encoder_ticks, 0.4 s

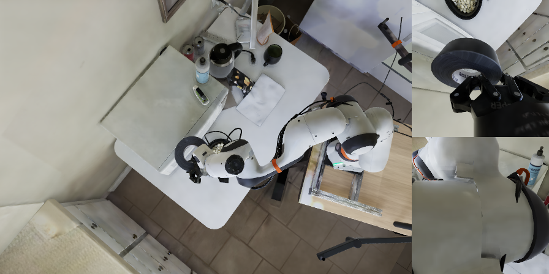R joints 1 32 32 -88 -36 141 34, 725 347 386, 48 11 -87, -23 97 0, 44. Camera 644 405 1620, 5 -17 -99, -95 -32 1
2062,2407,2406,1044,1641,3653,2435,44

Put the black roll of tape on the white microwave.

2044,2504,2405,1199,1665,3597,2331,5
